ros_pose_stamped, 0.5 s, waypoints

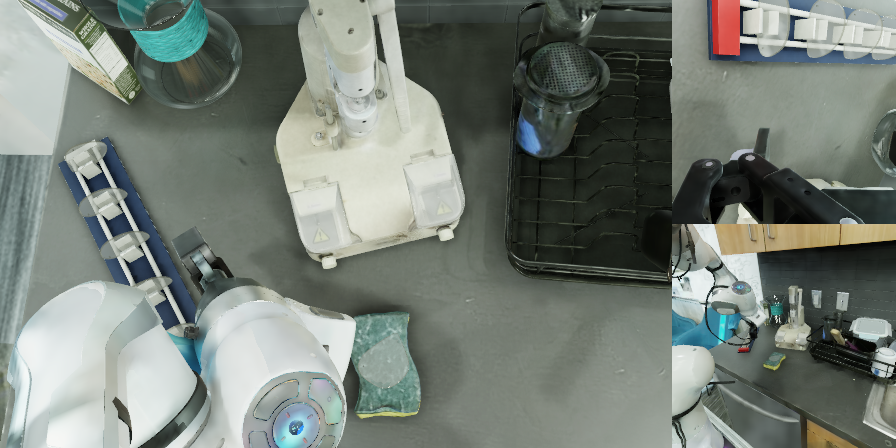R 508 198 121, 45 39 -80, 67 44 60, 87. Camera 323 -10 888, 31 11 -95, 3 -99 -10
pose: {position: {x: 0.5080, y: 0.1975, z: 0.1206}, orientation: {x: 0.438, y: 0.842, z: 0.293, w: 0.117}}
gripper: {position: 0.0873}

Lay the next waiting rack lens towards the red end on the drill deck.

pose: {position: {x: 0.5436, y: 0.2681, z: 0.1285}, orientation: {x: 0.692, y: 0.639, z: 0.334, w: 0.040}}
